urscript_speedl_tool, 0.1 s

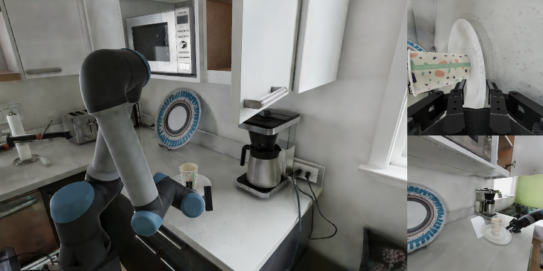R -77 604 867, -11 47 87, 6 88 -47, 29. Camera 636, -1 35 94, 100 3 0

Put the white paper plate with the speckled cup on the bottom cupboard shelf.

speedl(in_tool([-0.002, -0.006, 0.003, 0.15, -0.01, 0.02]), a=5)
rq_move(236)
